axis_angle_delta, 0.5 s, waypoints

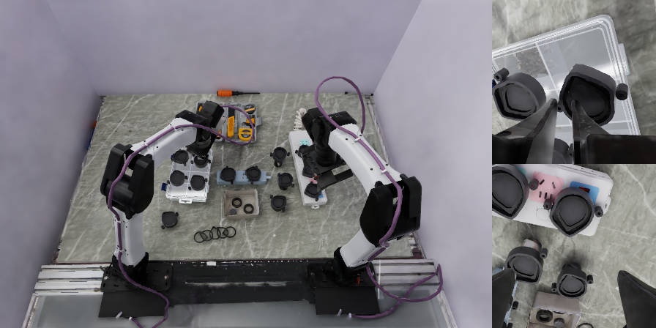R 268 -235 140, 7 -24 -97, -95 -31 1, 88. L 392 144 83, 41 10 -91, -39 -88 -27, 13. Camera -185 -1 953, 52 -2 -85, -2 -100 1

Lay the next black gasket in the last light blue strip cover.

right position: -0.1 0.0 0.0; rotation: -0.16 -0.95 0.27 0.4; gripper: 8.8
left position: -2.5 -1.5 2.5; rotation: 0.15 0.41 -0.90 0.7; gripper: 1.2
